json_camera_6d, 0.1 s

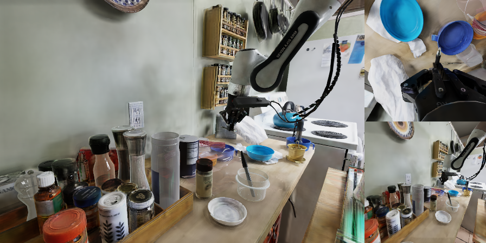R 228 29 847, -6 88 46, -97 6 -24, 10. Camera 330, 0 -98 -21
{"arm": {"position": [0.228, 0.029, 0.847], "rotation": [0.240, 0.463, -0.853, -0.969, 0.056, -0.242], "gripper": 0.010}}

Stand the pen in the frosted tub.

{"arm": {"position": [0.236, 0.010, 0.762], "rotation": [0.276, 0.241, -0.930, -0.961, 0.063, -0.269], "gripper": 0.000}}
